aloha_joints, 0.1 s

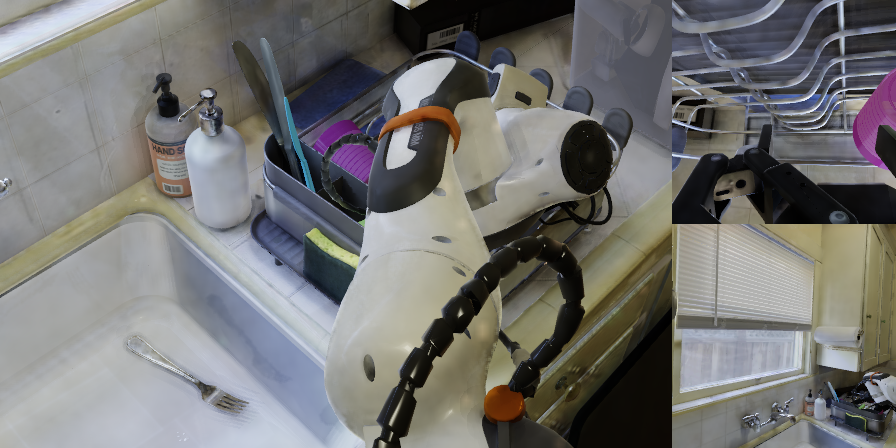R joints -30 73 -25 -42 87 140 -88, 763 -558 112, 80 -6 -59, 3 100 -6, 77. Camera 91 -25 868, 58 -36 -73, -52 -85 0
[-0.529, 1.275, -0.439, -0.727, 1.520, 2.438, -1.528, 0.88]

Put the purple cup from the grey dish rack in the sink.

[-0.526, 1.160, -0.425, -0.876, 1.520, 2.346, -1.626, 0.87]
